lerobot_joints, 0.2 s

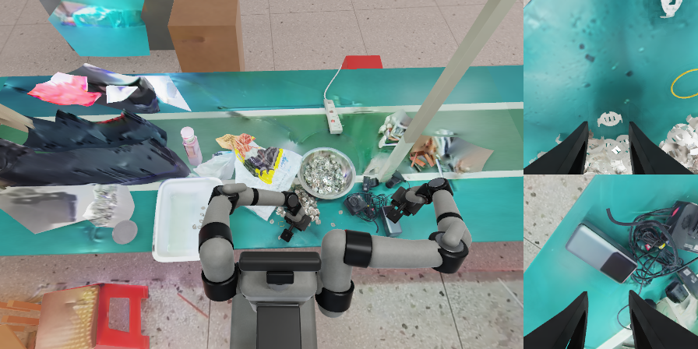R joints -51 89 -61 -84 -35 -52 -43, 304 -491 202, 0 0 -100, 72 70 -1, 33. L joints -58 0 -97 -75 -62 -33 -46, 310 -105 27, 8 -5 -100, 56 83 0, 32. Camera -159 29 1352, 48 2 -88, 0 -100 -2
{"right_j1.pos": -51.4, "right_j2.pos": 88.6, "right_j3.pos": -60.8, "right_j4.pos": -84.3, "right_j5.pos": -35.1, "right_j6.pos": -52.0, "right_j7.pos": -43.1, "right_grip.pos": 37, "left_j1.pos": -57.6, "left_j2.pos": 0.4, "left_j3.pos": -97.3, "left_j4.pos": -74.5, "left_j5.pos": -61.9, "left_j6.pos": -32.9, "left_j7.pos": -46.0, "left_grip.pos": 36}

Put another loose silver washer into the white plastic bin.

{"right_j1.pos": -51.4, "right_j2.pos": 88.6, "right_j3.pos": -60.8, "right_j4.pos": -84.3, "right_j5.pos": -35.1, "right_j6.pos": -52.0, "right_j7.pos": -43.1, "right_grip.pos": 37, "left_j1.pos": -55.8, "left_j2.pos": -0.6, "left_j3.pos": -97.5, "left_j4.pos": -72.1, "left_j5.pos": -63.3, "left_j6.pos": -32.7, "left_j7.pos": -45.2, "left_grip.pos": 37}
